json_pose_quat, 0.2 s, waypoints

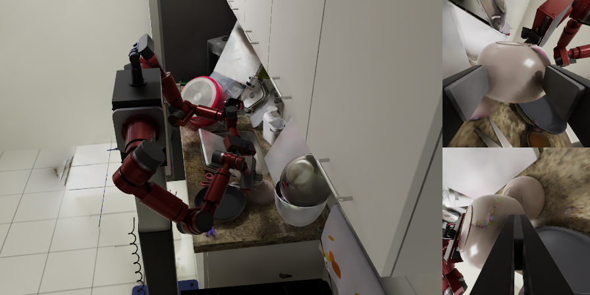R 451 -145 295, 32 54 -78, -22 -75 -62, 0. L 449 13 292, 8 -99 -10, -88 -12 46, 61. Camera 109 -1553 1459, 12 82 -56, 99 -14 0
{"right": {"position": [0.451, -0.145, 0.295], "rotation": [0.314, -0.929, 0.158, -0.118], "gripper": 0.000}, "left": {"position": [0.449, 0.013, 0.292], "rotation": [0.559, 0.650, -0.360, 0.368], "gripper": 0.061}}

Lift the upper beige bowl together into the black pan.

{"right": {"position": [0.445, -0.146, 0.299], "rotation": [0.348, -0.913, 0.204, -0.056]}, "left": {"position": [0.442, 0.010, 0.297], "rotation": [0.590, 0.667, -0.319, 0.323], "gripper": 0.060}}
